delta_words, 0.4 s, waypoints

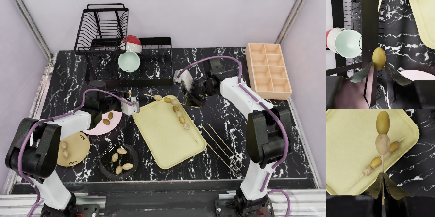R 87 827 538, -66 72 19, 26 -1 96, 2. L -172 844 591, 58 49 65, 6 77 -64, 19. Camera 956, -1 85 53, 100 1 0

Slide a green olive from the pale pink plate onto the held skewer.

R tipaway 0 close 2 L right 37 up 12 away 3 tipaway 15 cw 21 close 2
